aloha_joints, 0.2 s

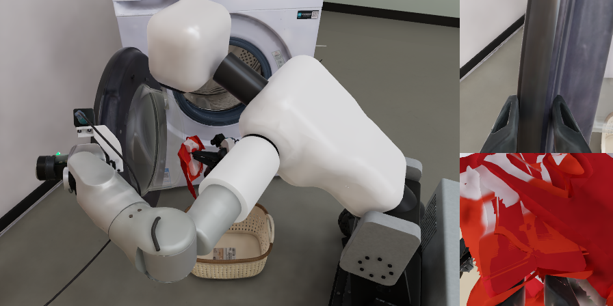R joints -58 -23 56 6 79 34 -41, 245 -24 424, 78 46 43, 48 2 -88, 10. L joints 13 95 70 -14 -89 -33 19, 305 226 613, 62 -72 -32, -77 -63 -9, 18. Camera -149 579 1028, 32 -69 -65, -91 -42 0
[0.224, 1.650, 1.215, -0.248, -1.551, -0.572, 0.328, 0.44, -1.016, -0.400, 0.986, 0.098, 1.374, 0.597, -0.721, 0.24]

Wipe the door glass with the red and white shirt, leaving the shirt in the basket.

[0.224, 1.650, 1.215, -0.248, -1.551, -0.572, 0.328, 0.31, -1.033, -0.493, 0.956, 0.075, 1.397, 0.605, -0.694, 0.00]
